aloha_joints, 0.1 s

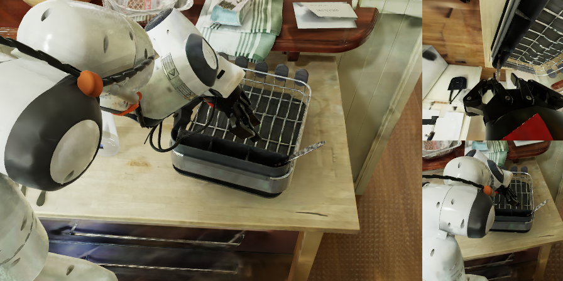R joints 11 -1 -19 -135 -53 137 98, 524 -164 248, 15 -55 -82, 92 38 -8, 47. Camera -130 -340 1050, 57 25 -78, 40 -92 0
[0.198, -0.022, -0.333, -2.363, -0.917, 2.390, 1.703, 0.53]

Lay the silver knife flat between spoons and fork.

[0.175, 0.055, -0.352, -2.272, -0.919, 2.367, 1.751, 0.52]
